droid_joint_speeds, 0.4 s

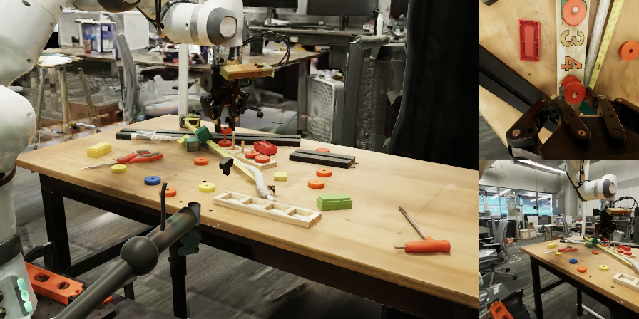R joints 1 39 4 -79 -2 117 -64, 725 50 62, 0 0 -100, -93 36 0, 35. Camera -446 -809 437, 78 54 -30, 57 -82 0

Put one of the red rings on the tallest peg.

[0.00, 0.03, 0.00, -0.02, 0.00, 0.05, 0.00, 0.85]
